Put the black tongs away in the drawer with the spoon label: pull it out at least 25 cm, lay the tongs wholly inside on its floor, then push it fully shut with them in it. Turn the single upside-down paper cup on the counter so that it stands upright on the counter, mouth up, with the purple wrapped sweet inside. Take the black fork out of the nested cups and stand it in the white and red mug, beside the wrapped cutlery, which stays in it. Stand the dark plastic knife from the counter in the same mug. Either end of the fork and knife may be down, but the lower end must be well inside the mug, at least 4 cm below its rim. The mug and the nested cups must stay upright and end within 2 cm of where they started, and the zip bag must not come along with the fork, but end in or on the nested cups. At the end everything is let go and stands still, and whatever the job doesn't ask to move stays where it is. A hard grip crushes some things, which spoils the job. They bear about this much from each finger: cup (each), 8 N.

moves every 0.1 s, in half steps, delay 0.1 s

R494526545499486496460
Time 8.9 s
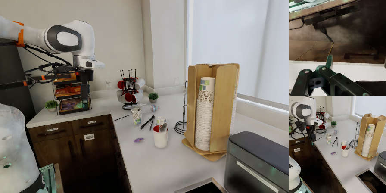C515 R429551401489599493466503594088e356474319

R487554591500472493460
R480578631499460488460
R474594651498452491460
R474600656497450492463
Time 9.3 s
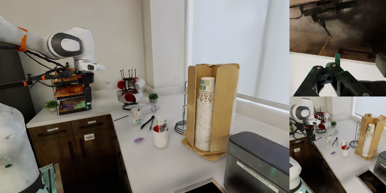C515 R427559415498600492452506588054e361471324

R476596659496450495473
R480592661495450494483
R485590665496450491494
R484592666496450491500
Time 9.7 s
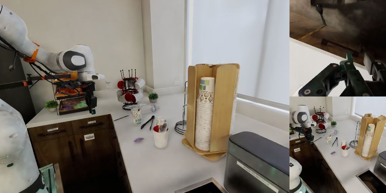C515 R423573436506599491432511573027e375465339

R482594667497452490500
R482600667497454487500
R482602667497456487500
R482608667498458484500
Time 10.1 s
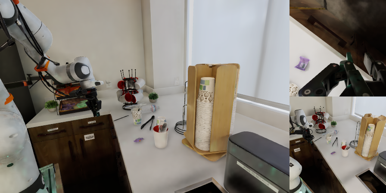C515 R420587458518598492417520552027e391465360

R481610669498458484500
R478616668499458483500
R477620667500458480500
R478622663502458476500
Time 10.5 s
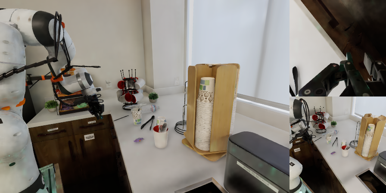C515 R416602479529596497409529530027e407475381

R483624659501460472500
R485622655501460469500
R488620655502460466500
R490618654500458464500
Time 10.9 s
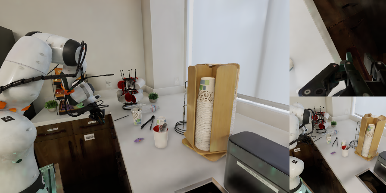C515 R413618497539592506408539511027e411489399

R491618656502458463500
R491616656502458463500
R492616654501456462500
R495604642500460464500
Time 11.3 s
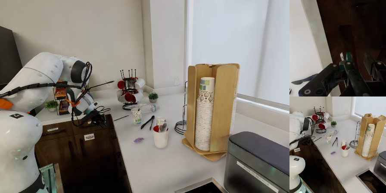C515 R408637519552583519417554490027e404511416

R497590628500464467500
R502564602501474474500
R506542581501480479500
R511518557502488486500
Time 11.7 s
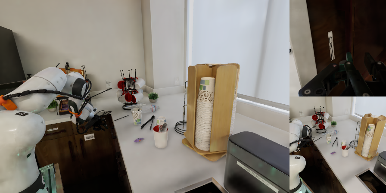C515 R406651533557577527426563478027e398529423

R514502537501494489500
R514492525501496492500
R513488517501496492500
R511488511500498493500
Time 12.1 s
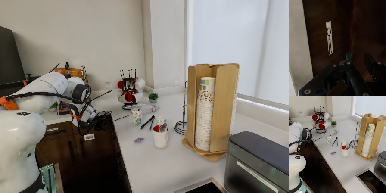C515 R407652536558576529427565477027e396535424

R509490508500498493500
R506494505500498493500
R502498503
hold
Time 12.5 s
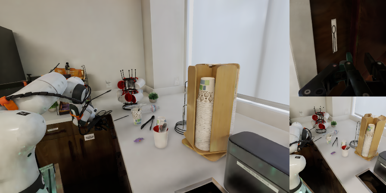C515 R408651537560574530429567476027e396535424

hold
hold
hold
hold
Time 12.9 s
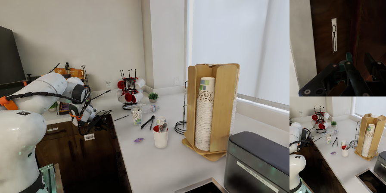C515 R408651538561574530430567476027e395537424

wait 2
R518520507
R535540516
R543552520
R543558523
R530550522
R517536522
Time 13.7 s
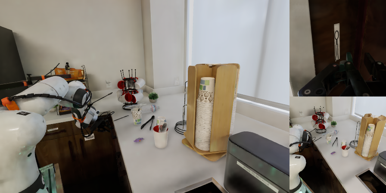C515 R415657539562573528431568476027e396543424

R507522520502498506500
R499510516502498506500
R497506512502498506500
R494504509502498506500
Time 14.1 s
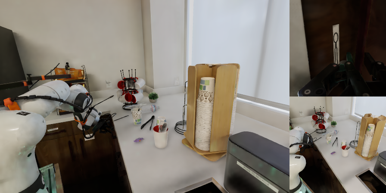C515 R416659540562573529431569476027e396547424

R492506506502498506500
R492506506502498506500
R495506504
R498506501
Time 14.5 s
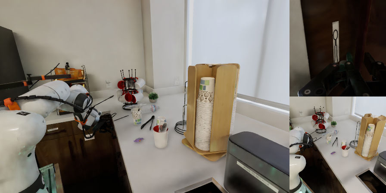C515 R415660541561573530431568476027e397547424

R502504499500502503472
R502502499498502501472
R499502498498502501475
R500498500498500501485
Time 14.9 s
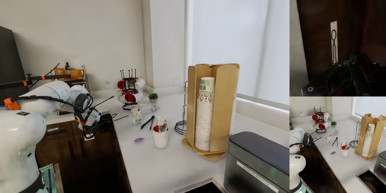C515 R415660541560574530430567476015e397548424

R500498500498500501485
R500498500500500500485
R474498489
R448498482
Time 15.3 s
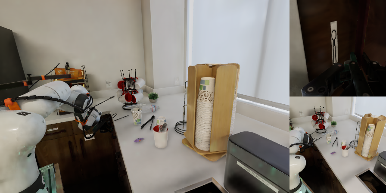C515 R415660541560574530430567476015e396547424

R403498466
R357498451
R317498436
R293498427
R283498424
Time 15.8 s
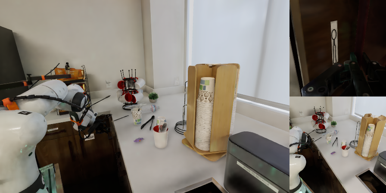C515 R401660536562573528431568476014e390545424

R286498425502498506490
R300498429502498506490
R313498434502498506490
R338498443502498506490
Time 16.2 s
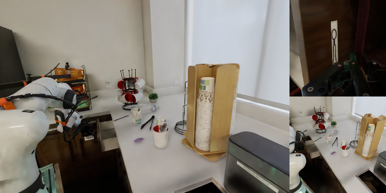C515 R374660527563573528431568476015e378542423

R358498450505498506490
R387498461504498505490
R410498468504498505490
R435498477
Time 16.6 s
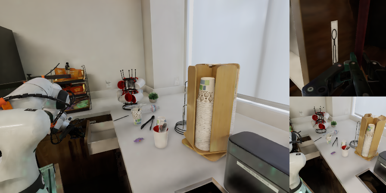C515 R358660521562574528431567475015e371541422

R451498482
R469498489
R478498491
R482498493
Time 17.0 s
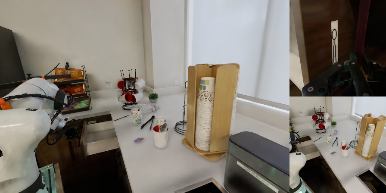C515 R352660520561574528430567474015e368541421

R484498492
R484498492
R484498492
R484498492504500502514
R485498494504500502513
R488498494504500502513
